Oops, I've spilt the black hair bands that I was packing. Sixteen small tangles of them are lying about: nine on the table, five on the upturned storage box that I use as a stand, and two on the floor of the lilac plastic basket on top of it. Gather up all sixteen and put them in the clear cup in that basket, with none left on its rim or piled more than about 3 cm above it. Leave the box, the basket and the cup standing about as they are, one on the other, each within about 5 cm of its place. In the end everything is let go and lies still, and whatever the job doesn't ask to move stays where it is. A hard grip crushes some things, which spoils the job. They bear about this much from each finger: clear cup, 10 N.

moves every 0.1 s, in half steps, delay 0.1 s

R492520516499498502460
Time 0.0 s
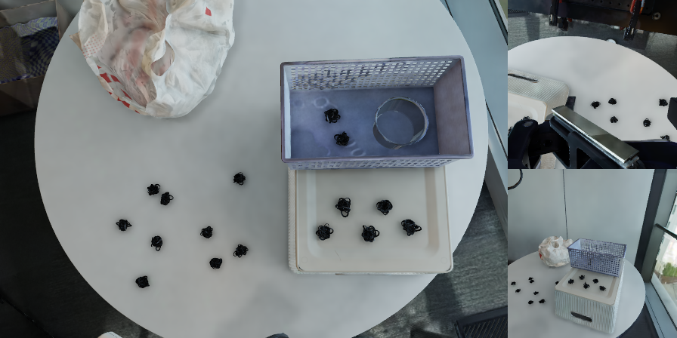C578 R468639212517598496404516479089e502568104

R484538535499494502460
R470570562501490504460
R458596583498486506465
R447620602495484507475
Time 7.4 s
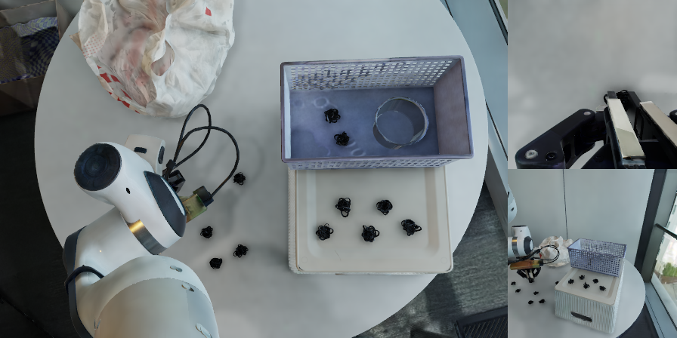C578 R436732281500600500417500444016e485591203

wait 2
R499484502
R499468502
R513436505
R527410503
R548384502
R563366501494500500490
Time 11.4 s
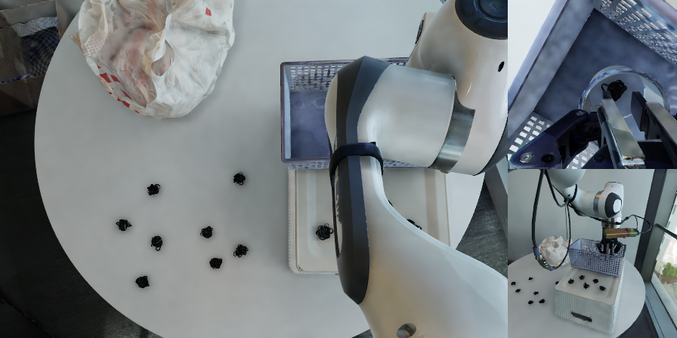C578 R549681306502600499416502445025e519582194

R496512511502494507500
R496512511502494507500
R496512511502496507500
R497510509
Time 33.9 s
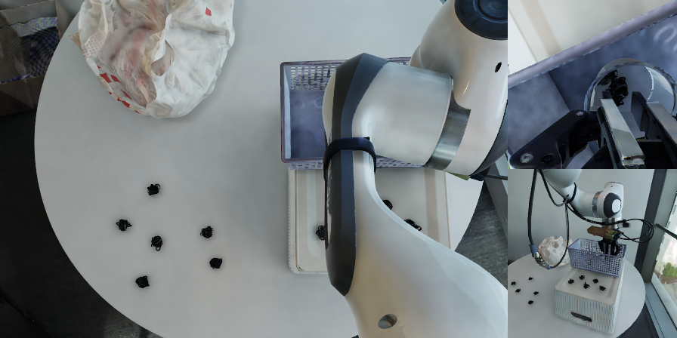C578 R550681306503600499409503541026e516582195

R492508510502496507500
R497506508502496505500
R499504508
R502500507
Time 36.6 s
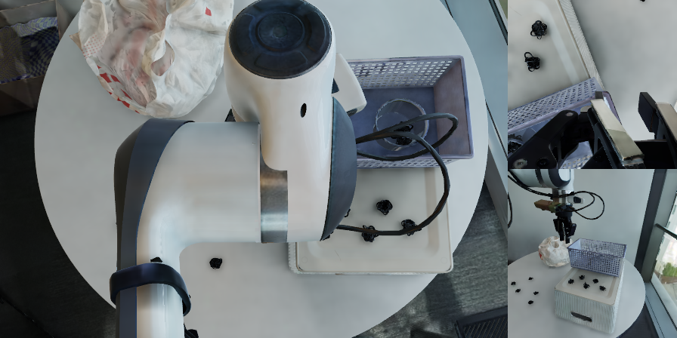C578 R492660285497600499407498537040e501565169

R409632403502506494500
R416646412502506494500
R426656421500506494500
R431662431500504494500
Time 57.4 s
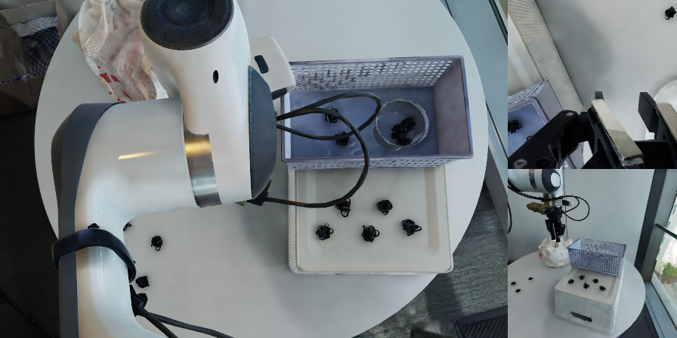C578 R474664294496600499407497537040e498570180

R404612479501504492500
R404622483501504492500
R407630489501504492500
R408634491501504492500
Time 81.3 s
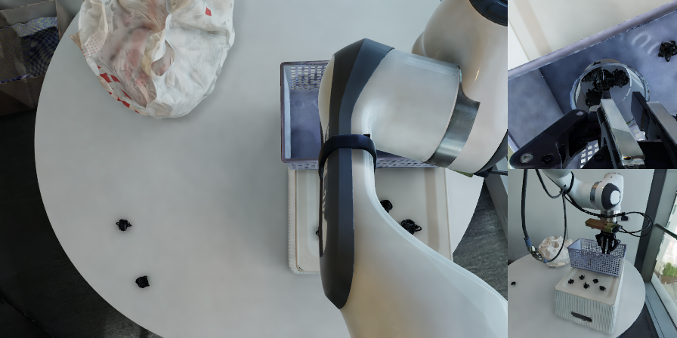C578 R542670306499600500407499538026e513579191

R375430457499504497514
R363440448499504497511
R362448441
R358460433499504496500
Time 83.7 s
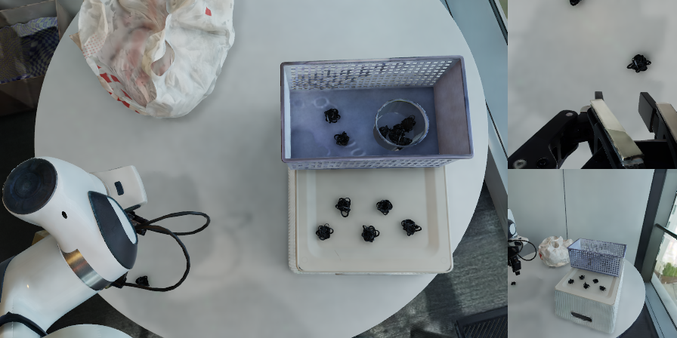C578 R422714267499600497408501539040e480580190

R431602503507500498500
R457586508507500498500
R476574513507500498500
R492552512507500498500
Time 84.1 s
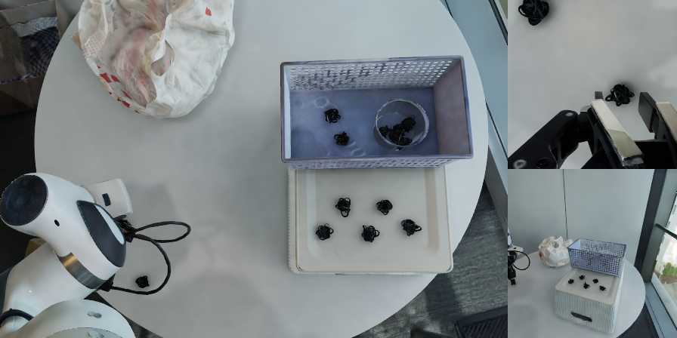C578 R414727266499600496408500539040e474588196

R499536508507500498500
R500520506507500498500
R499510504507500498500
R497506503507500498500
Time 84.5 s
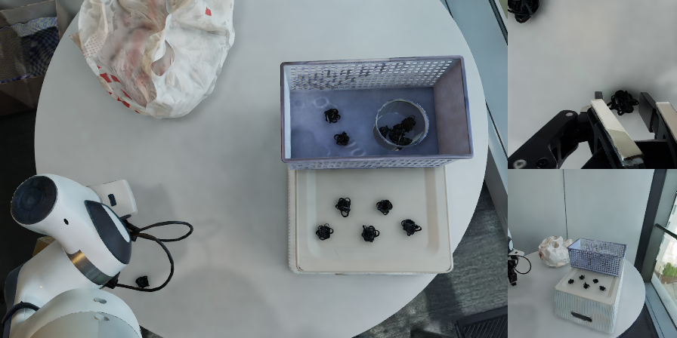C578 R414731266499600496408501539040e473591198

R497504503507500498500
R497506503507500498500
R497506503507500498500
R497506501507500498500
R499506497
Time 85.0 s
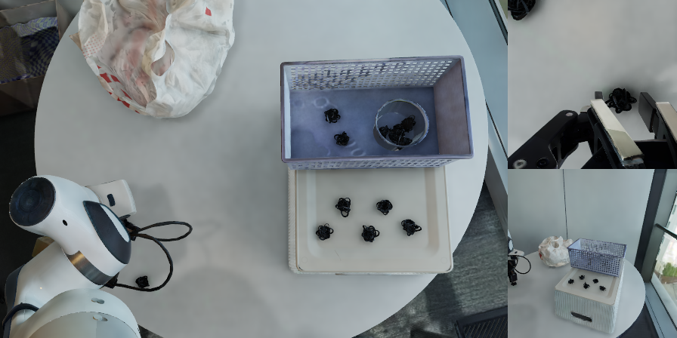C578 R414732267500600499408500539040e472591198

R501504496
R504502495
R505498498
R505496498
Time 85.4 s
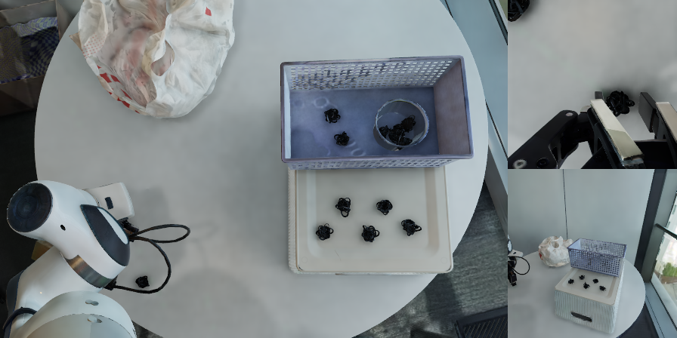C578 R414732267500600500408500539040e471592198

R503496497
R503496497
R503496499
R503494499
R503494499
R503494499500500500460
R503494499500500500460
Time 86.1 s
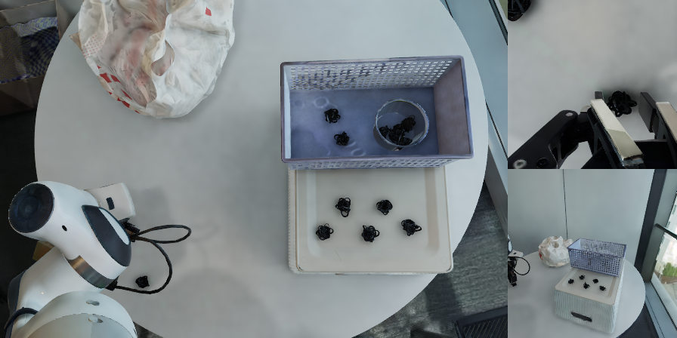C578 R414733267500600500408500539037e472591198

R503496497500500500463
R503498497500500500473
R503500499500500500483
R502500501500500500484
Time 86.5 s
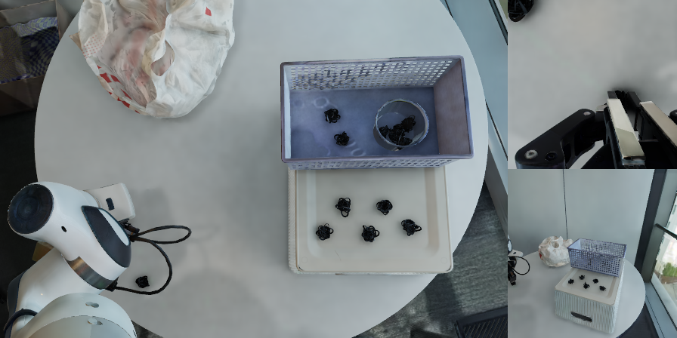C578 R414732266500600500408500539016e472591197

R500500500500500500484
R499500502500500500484
R499484502
R499468502
R515442505
R532420505
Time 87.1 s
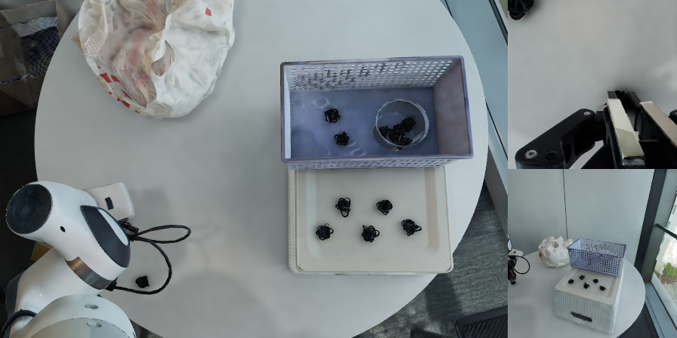C578 R414729268499600502408499539016e473589196

R555400506
R570386505494498500490
R587374505494496500490
R595370506493496502490
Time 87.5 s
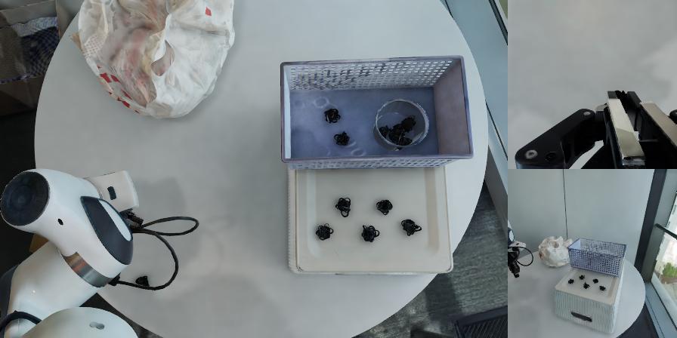C578 R423714272501600503408499540016e479581191

R604366505493496502490
R608364506490496503490
R614364508492496504490
R617364511492496504490
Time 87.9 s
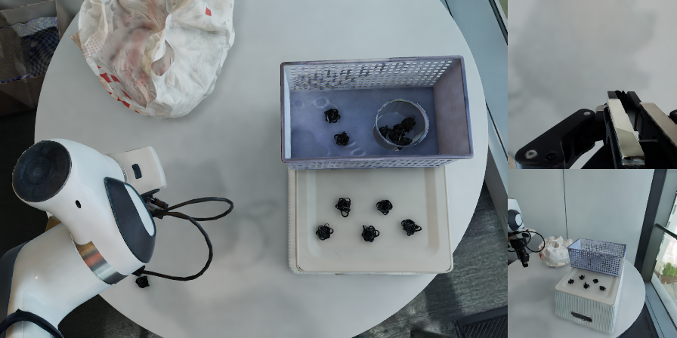C578 R441694277502600503409500540016e487572182

R620370514492496504490
R623374518492496504490
R626380523494496504490
R627384532494496506490
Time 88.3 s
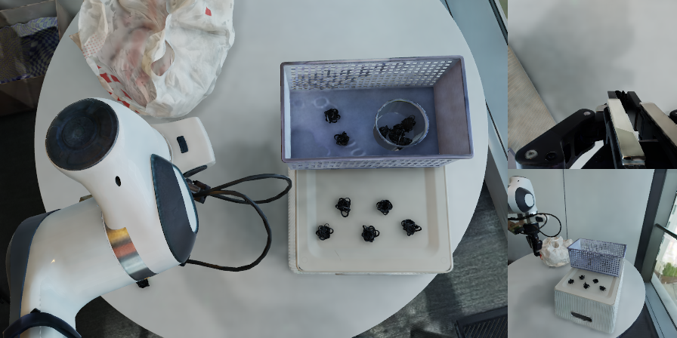C578 R463675281503600503409502541016e494566173

R631394537494496506490
R635404545493494508490
R642424549493494508490
R644440555493494508490
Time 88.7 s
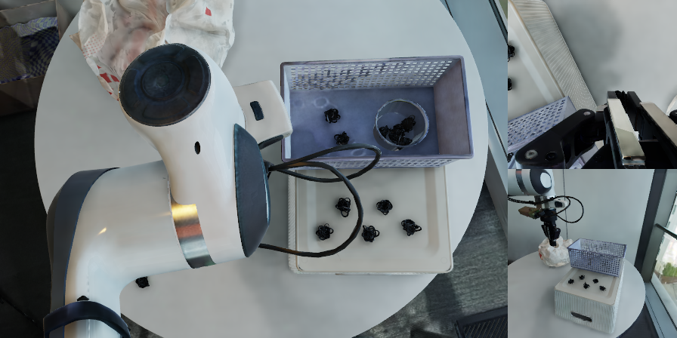C578 R488660287503600503409502541016e499565169

R647466558493494508490
R648486562493494508490
R644514567493494508490
R642534573493494508490
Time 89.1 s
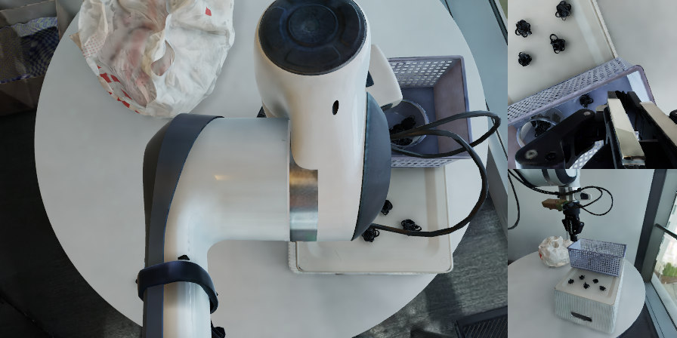C578 R515654292504600502409503542016e504566172

R632552571495492509490
R624562571495492509490
R609572570495494509490
R598576572497494509490
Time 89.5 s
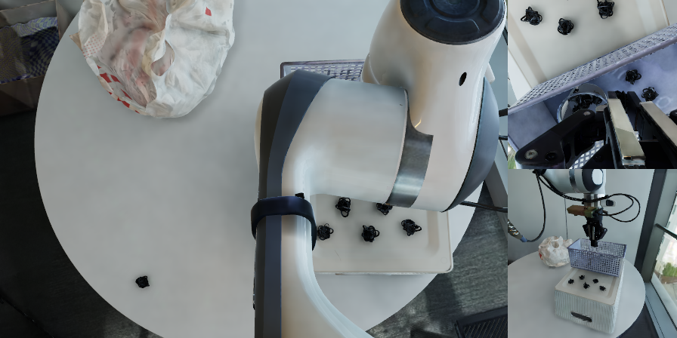C578 R537662297504600500409503541016e510571181

R574582568499494508490
R553584565501494509490
R526578553502494507490
R505572546502494507490
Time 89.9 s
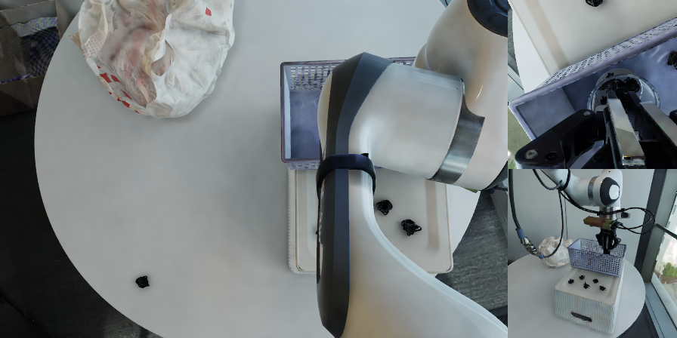C578 R549673301503600499409503541016e514577189

R491554537502494507490
R487542531502494507490
R484526526504494508514
R482518521504494508510
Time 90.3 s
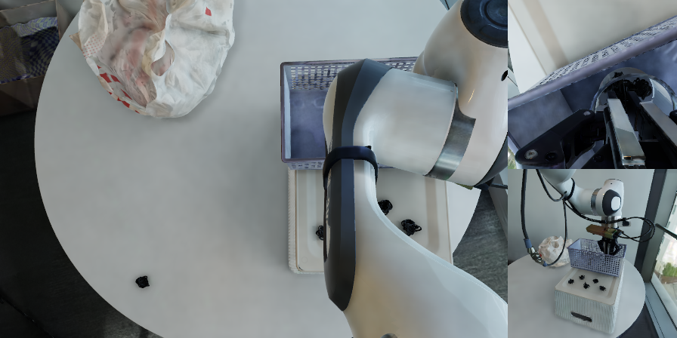C578 R550680303503600498409503541016e515580193

R483514519504494508510
R483512517502494507500
R483512517502496507500
R483512517502496507500
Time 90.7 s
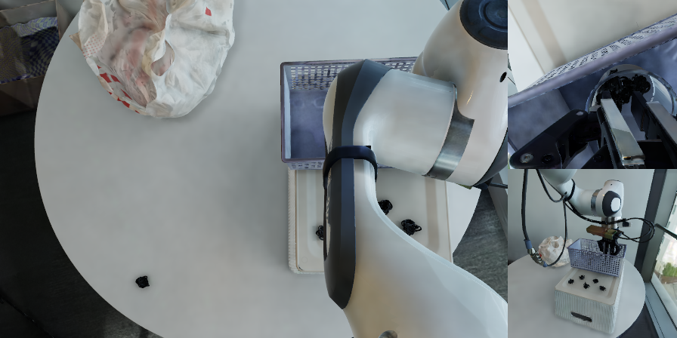C578 R550680303503600499409503541026e515580193

R483512517502496507500
R483512517502496507500
R486512516502496505500
R490508516
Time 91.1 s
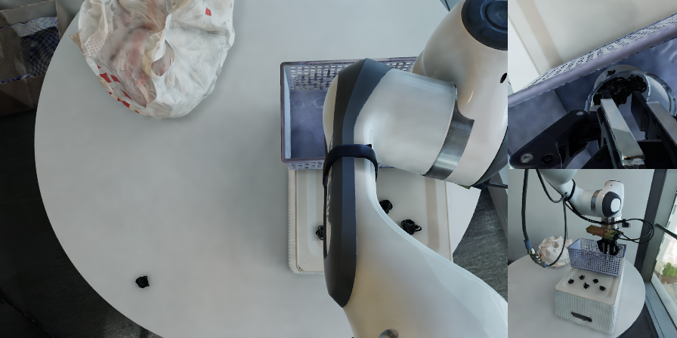C578 R548681304500600499408501540026e515580193

R495504513
R499500510
R500496506
R501496503
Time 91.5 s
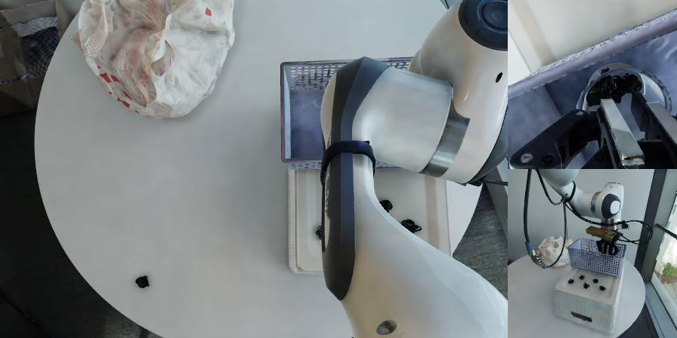C578 R547682305500600500408500539026e515581194

hold
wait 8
R498482493
R497464490
R475434487
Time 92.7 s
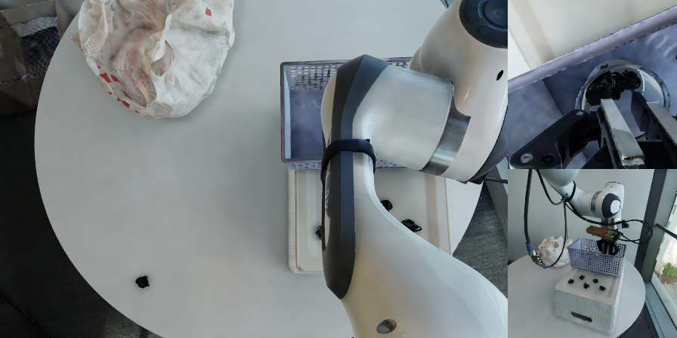C578 R547681306500600500408500539026e515581194

R452408481
R412390472
R383382464
R358392446498502499514
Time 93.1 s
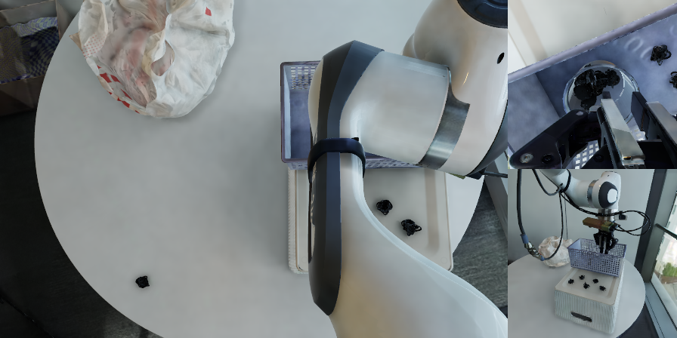C578 R538668305499600500407499538026e512577189

R347408430499504497514
R343438405499504497511
R345462386499504496500
R351496368498504495500
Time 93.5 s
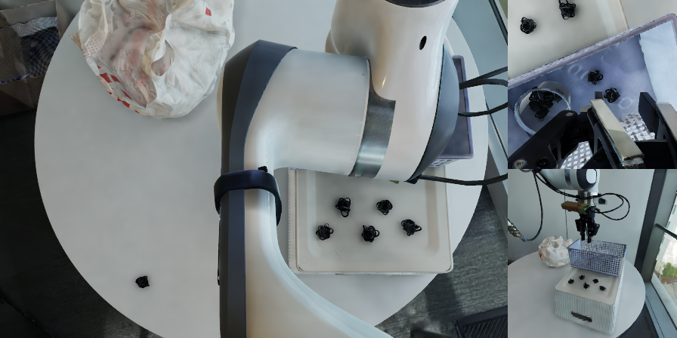C578 R513656298497600500407497537040e505570180

R357518359500504494500
R366546362503504492500
R372566364505504491500
R380586371505504491500
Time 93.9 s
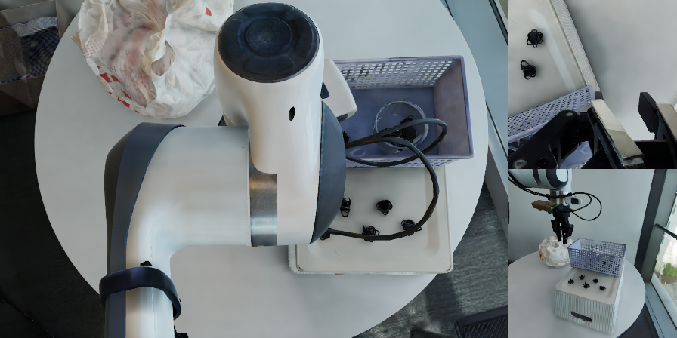C578 R489660282497600497407498537040e500564168

R385596375505504493500
R388604383506504494500
R390608390506504494500
R393612395506504494500
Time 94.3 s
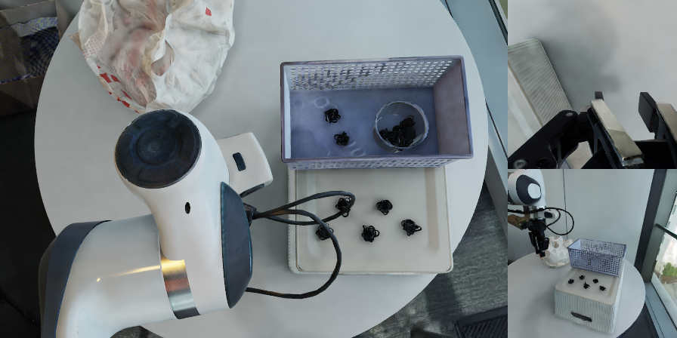C578 R468676266498600497407499537040e497562162

R394616397506504496500
R396620404506504496500
R398628411506502496500
R401636421506502496500
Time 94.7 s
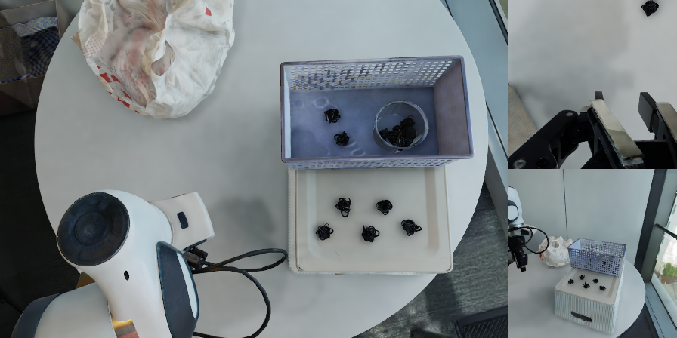C578 R450692252498600497408499538040e492563163

R400640427506502496500
R405640439
R406638448
R416628460
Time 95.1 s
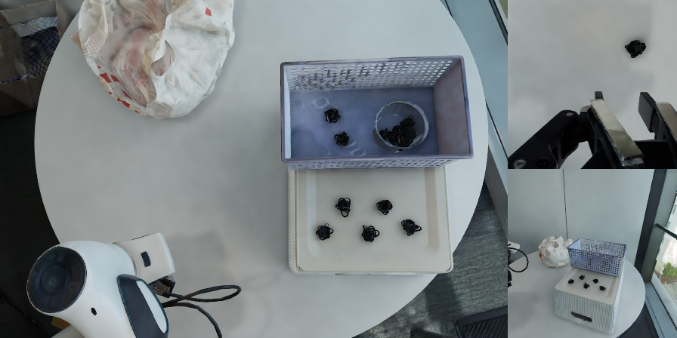C578 R435712241500600499408501538040e486568172

R425620472
R451596489
R472578501
R490552505
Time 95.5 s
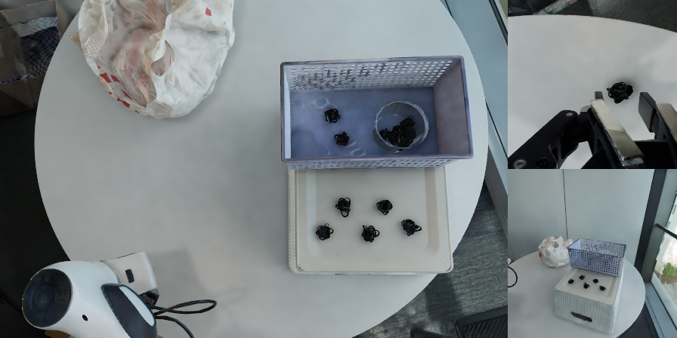C578 R426727237500600498408501539040e480574182

R499534504
R499518502
R496508499
R494502498
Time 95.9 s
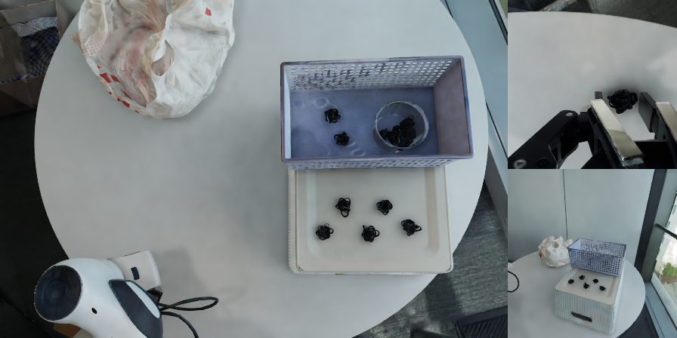C578 R427732237500600498408501539040e478578186

R494500498
R494500498
R496500499
R497500497
R499502496
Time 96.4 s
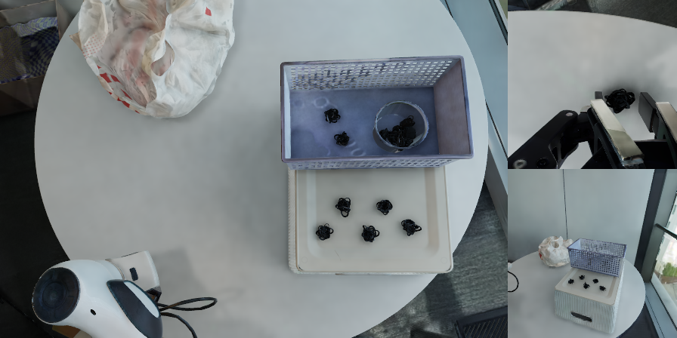C578 R426732238500600500408501539040e478578186

R502502494
R504502495
R504500495
hold
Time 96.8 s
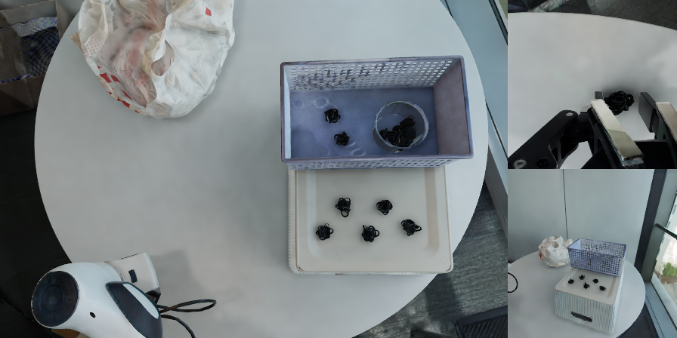C578 R426732237500600500408500539040e478578186

hold
hold
hold
R502498501500500500460
R501498503500500500460
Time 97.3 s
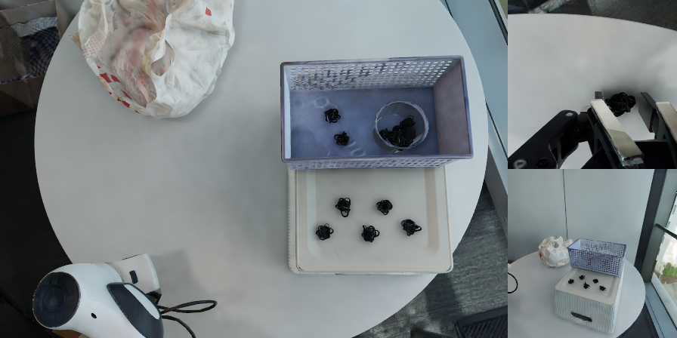C578 R426732237500600500408500539037e478578186

R501498503500500500463
R501498503500500500473
R501498503500500500483
R501498503500500500484
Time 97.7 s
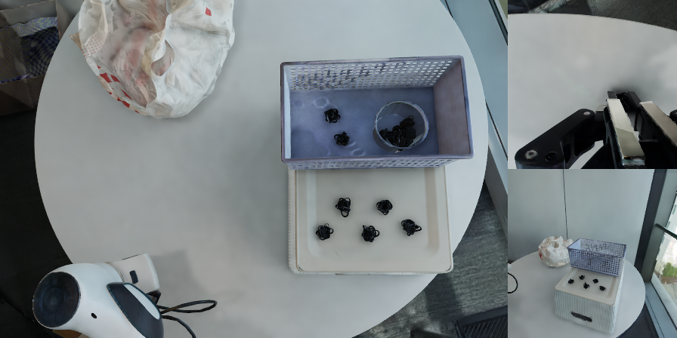C578 R426732237500600500408500539016e478577186

R499498502500500500484
R499482502500500500484
R499466502
R516436510
R535412514
R563386520
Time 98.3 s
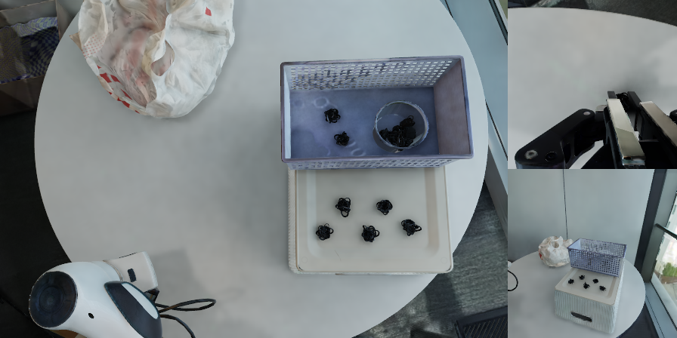C578 R427727240500600502408499540016e480575183

R584372525
R602360529
R611356533
R617354536496496501490
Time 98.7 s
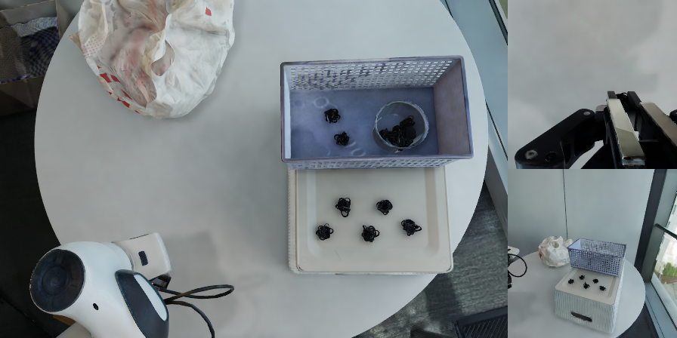C578 R440709248500600502409499541016e488567172

R618356539496496501490
R620360546495496502490
R619364554493496502490
R616370562493496502490
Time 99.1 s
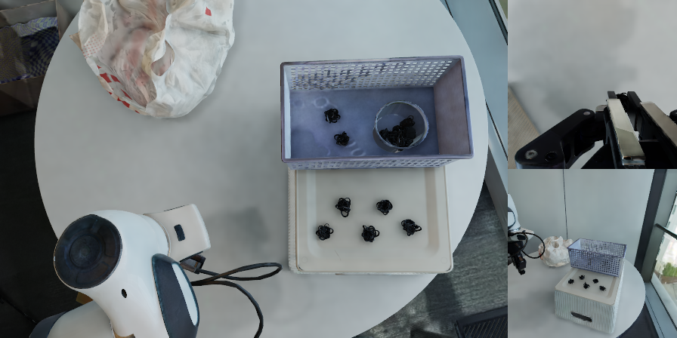C578 R459688257501600503409500540016e494562160

R614376567492496504490
R615384572492496504490
R617390577492496506490
R621402585494496506490
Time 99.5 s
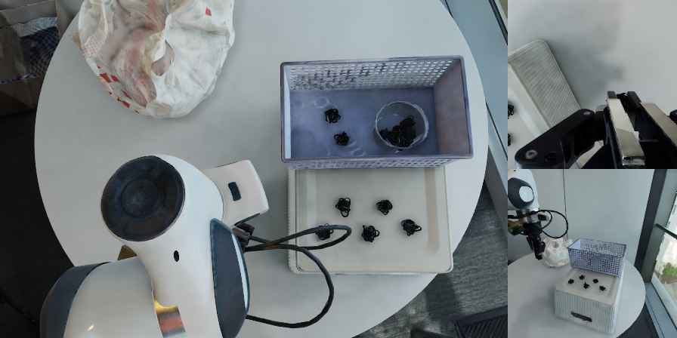C578 R479669268503600503409501541016e498561156

R625410590494496506490
R629432598492494506490
R632452607492494506490
R638484614492494506490
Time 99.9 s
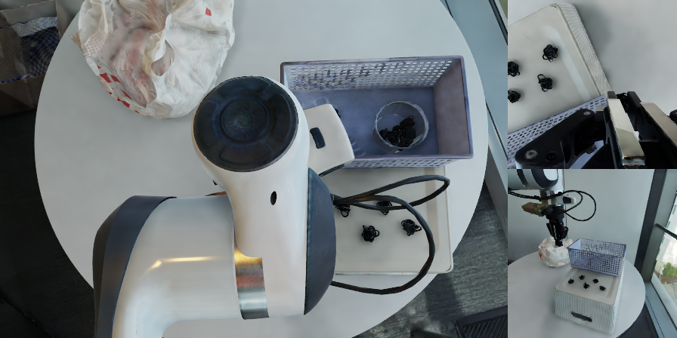C578 R501655280502600504409501541016e502562161

R643506620492494506490
R646534615492494506490
R646554610492494506490
R641576600491494507490
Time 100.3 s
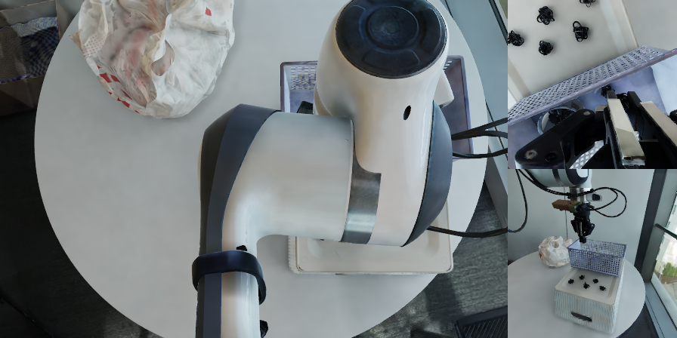C578 R526656294503600503409502541016e507567174

R635590592493494508490
R611598577493494508490
R591600568495494509490
R549588553497494508490
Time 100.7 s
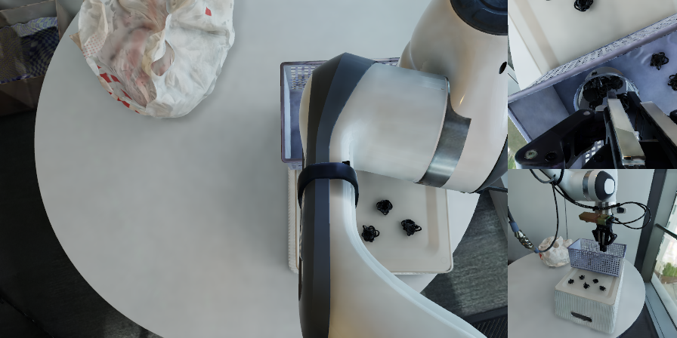C578 R547669302503600499409503541016e513576188

R519574543501496509490
R497554533502496507490
R488538523502496507490
R486522516502496507514
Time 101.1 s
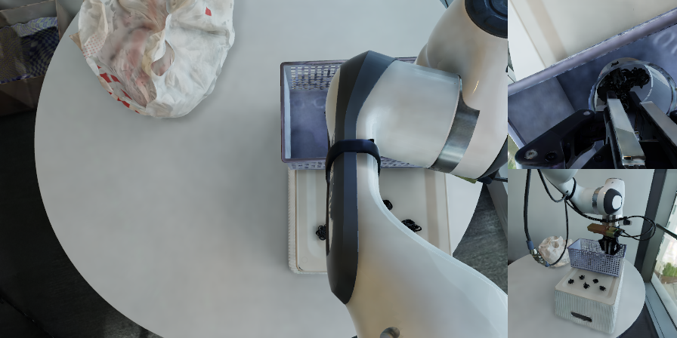C578 R550679305503600499409503541016e515581194

R483514513502496507510
R483510513502496507510
R483510513502496507500
R483510513502496507500
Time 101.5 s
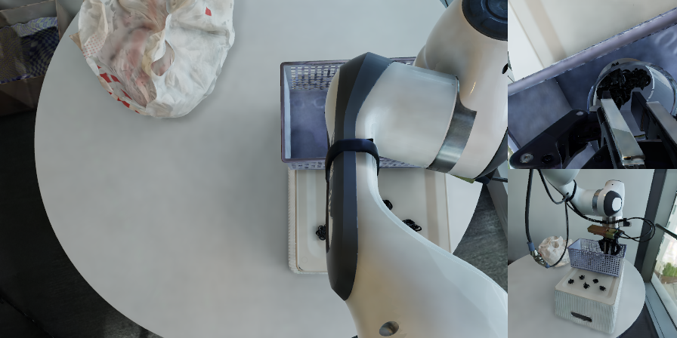C578 R550680305503600498409503541026e516581194

R483510511502496507500
R485510512502496507500
R488510511502496505500
R492508510
